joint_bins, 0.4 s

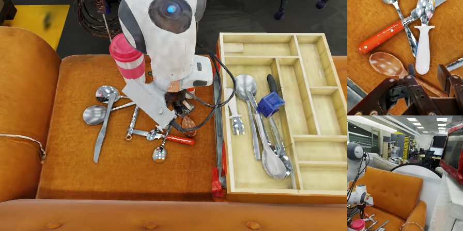R joints -2 74 1 -109 -26 179 -104, 464 30 60, -5 1 -100, -80 -60 3, 37. Camera 776 -18 634, -45 7 -89, 17 99 0

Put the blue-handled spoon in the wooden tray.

128 138 127 137 128 130 127 110
